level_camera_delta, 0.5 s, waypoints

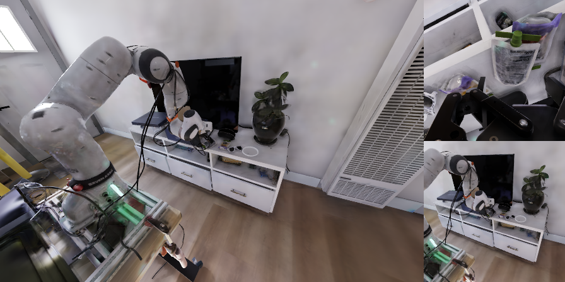R -72 554 890, 22 84 49, -65 -25 72, 87. Camera 1121, -4 54 84, 100 7 0

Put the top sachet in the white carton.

R509556530508501495500
